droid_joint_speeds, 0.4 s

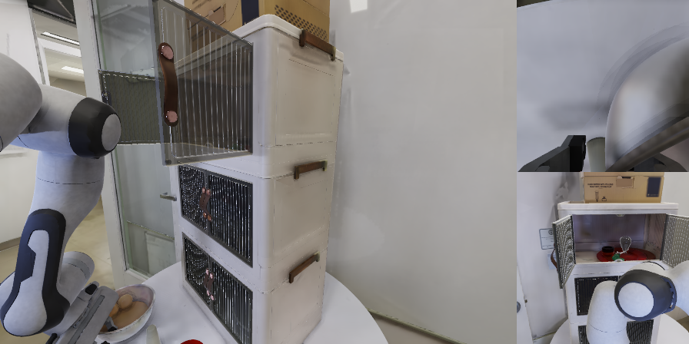R joints 26 54 16 -124 -93 129 55, 341 244 54, 41 -45 -79, 86 49 17, 27. Camera 82 -322 629, 90 40 -20, 41 -91 1

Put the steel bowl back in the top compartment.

[0.00, -0.01, 0.00, -0.01, 0.00, 0.01, -0.01, 1.00]
